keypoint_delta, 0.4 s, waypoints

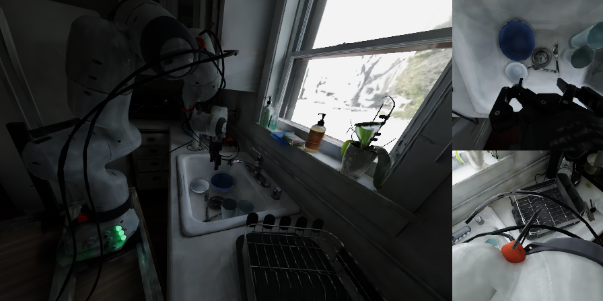R -15 465 753, 0 100 1, 34 1 -94, 88. Camera 528, 5 43 90, 99 -12 0

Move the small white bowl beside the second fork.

R498501500500500498501498498
